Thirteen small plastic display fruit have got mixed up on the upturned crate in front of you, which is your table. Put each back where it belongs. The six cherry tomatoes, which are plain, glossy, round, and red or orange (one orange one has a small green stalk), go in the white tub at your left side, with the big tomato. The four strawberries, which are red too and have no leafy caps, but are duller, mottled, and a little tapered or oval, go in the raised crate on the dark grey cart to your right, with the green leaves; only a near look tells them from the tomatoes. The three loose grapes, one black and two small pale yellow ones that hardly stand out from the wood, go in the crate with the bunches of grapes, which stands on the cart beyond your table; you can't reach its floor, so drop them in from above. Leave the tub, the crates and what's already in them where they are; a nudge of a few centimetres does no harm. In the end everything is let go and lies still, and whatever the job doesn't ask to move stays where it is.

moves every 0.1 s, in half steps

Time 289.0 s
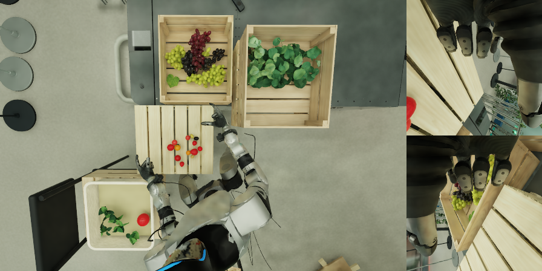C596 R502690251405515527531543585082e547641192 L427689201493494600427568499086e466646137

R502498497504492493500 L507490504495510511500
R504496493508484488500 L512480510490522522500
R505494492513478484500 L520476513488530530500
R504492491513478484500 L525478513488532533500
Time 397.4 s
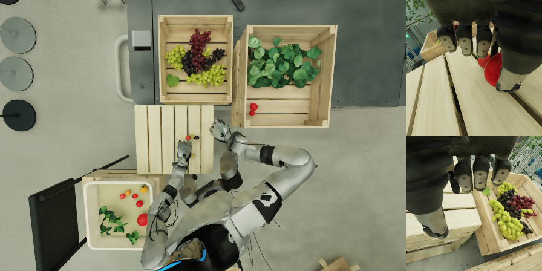C596 R518682235515599492411517542058e563611217 L475717208500600499529501596033e457645161

L518512490
L514510490
L514506490500506500527
L514504490498506499527
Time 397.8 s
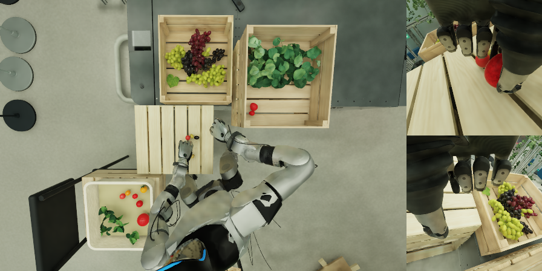C596 R518682235515599492411517542058e563611217 L476717208499600500529500596042e458645162

L513504491498504499520
L513504491498504499505
L513504491
L509502494
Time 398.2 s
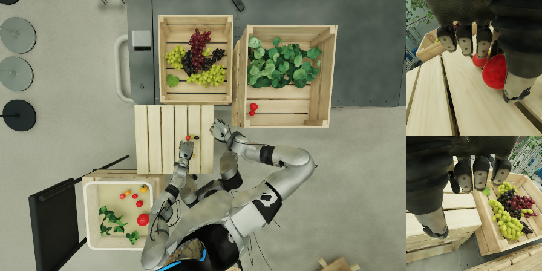C596 R518682235515599492411517542058e563611217 L477718207499600500531501595053e459646162

L507502497
L506500499
hold
hold
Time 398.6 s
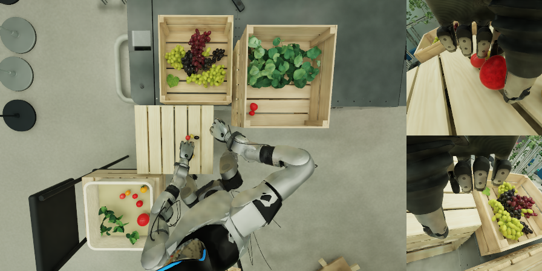C596 R518682235515599492411517542058e563611217 L478718207499600499531501595053e458645161

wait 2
R485508490499494502500 L500478500
R468518479500490504500 L498456499
R459524471501486506500 L504434505
R460524470502486504500 L513424509
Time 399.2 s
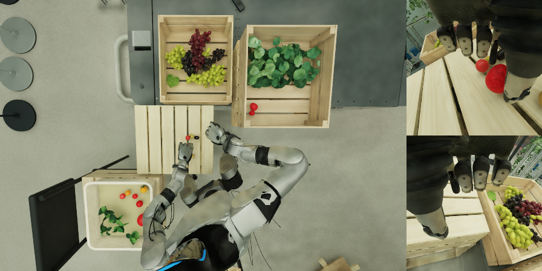C596 R512685231511599492408514537058e561616216 L477711206498600498531503595053e452644159

R461520472502486504500 L491460511503502495500
R461520472502486504500 L466500512503502495500
R462520471502486504506 L443512504
R460520470502484504506 L427502496498500499500
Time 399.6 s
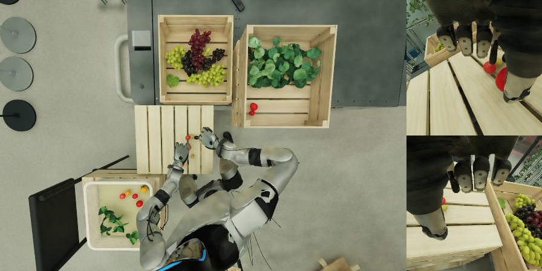C596 R504689226508599493405510530061e558623215 L470710206500600498533502594053e446641158

R458520468502484504500 L428480489
R460522467502486504500 L441468488498500496500
R461522465502486501500 L448460485498500496500
R461522465503486502500 L451456487
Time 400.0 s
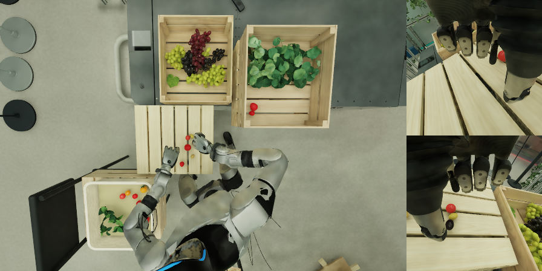C596 R497692220506600495403507522062e553629213 L458705201499600495535505594053e437635154

R460522467503486502500 L450456485498500499500
R461522465502486504500 L449456486
R461522465502486504500 L448456485498500499500
R460522462502486504500 L446458484499498502500
